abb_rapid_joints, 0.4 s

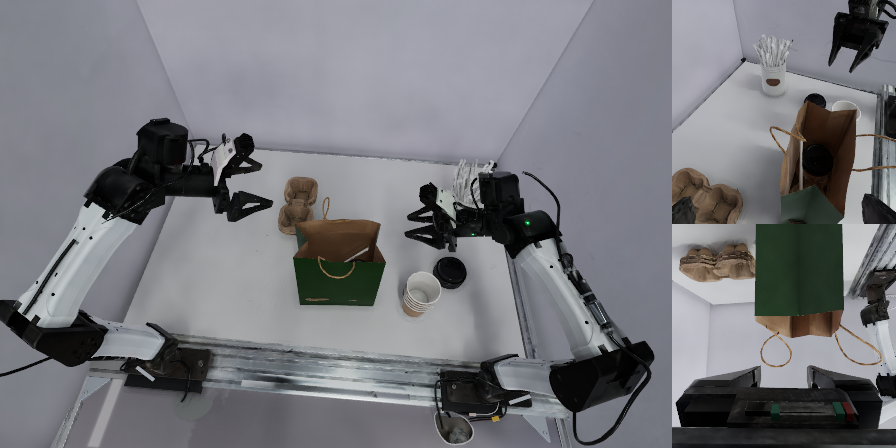R joints 20 76 78 -47 -51 -37, 263 -162 341, 15 89 -44, -99 17 1, 40. L joints -26 77 98 -51 37 19, 269 153 437, 35 -85 -41, -92 -38 1, 93. Camera -163 -13 986, 54 2 -84, 8 -100 3
T_ROB_R: MoveAbsJ [19.9,76.0,78.1,-46.6,-51.3,-36.9], vmax, fine, tool0;
T_ROB_R: g_MoveTo 39.5;
T_ROB_L: MoveAbsJ [-26.1,76.9,97.9,-51.2,37.5,18.7], vmax, fine, tool0;
T_ROB_L: g_MoveTo 92.6;

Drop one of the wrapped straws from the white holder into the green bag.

Stop;
